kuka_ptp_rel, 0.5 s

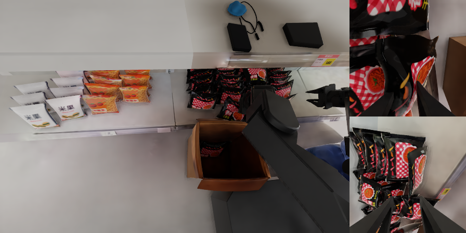R joints -33 1 4 -78 -47 -74 52, 556 -201 185, 51 15 -85, -81 -26 -53, 39. L joints 68 -13 -104 44 28 -49 -26, 541 125 94, 13 -3 -99, -96 25 -14, 26. Camera 245 573 820, 35 -13 -93, -10 -99 10

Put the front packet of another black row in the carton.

R: GRIP(39.7)
L: PTP_REL {A1 0.77, A2 -1.25, A3 0.69, A4 2.55, A5 1.07, A6 0.22, A7 -2.11}
L: GRIP(21.2)
